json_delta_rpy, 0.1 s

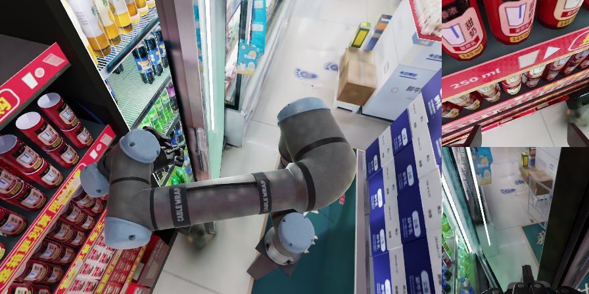R 442 -247 1303, 5 -82 -58, -100 -6 0, 0. L 368 364 1355, 48 1 -88, 1 -100 0, 88. Camera 76 3 1936, 35 -44 -83, -78 -63 0

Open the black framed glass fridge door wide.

{"right": {"position": {"x": -0.1, "y": 0.4, "z": 0.0}}}
